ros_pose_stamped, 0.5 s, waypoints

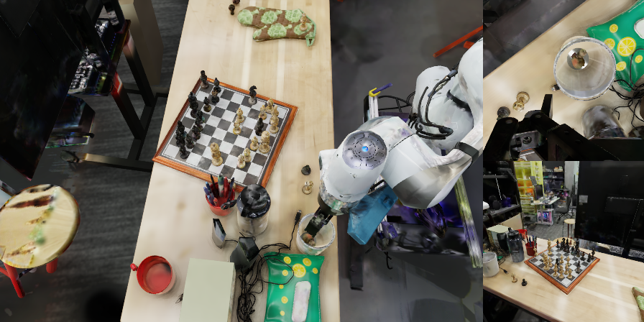R 342 352 224, 1 0 -100, 59 81 1, 88. Camera 512 661 1101, 4 -45 -89, -100 -7 -1
pose: {position: {x: 0.3419, y: 0.3521, z: 0.2241}, orientation: {x: 0.311, y: 0.950, z: 0.003, w: 0.004}}
gripper: {position: 0.0876}

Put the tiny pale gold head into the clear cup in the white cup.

pose: {position: {x: 0.3432, y: 0.3538, z: 0.2242}, orientation: {x: 0.309, y: 0.951, z: 0.003, w: -0.001}}
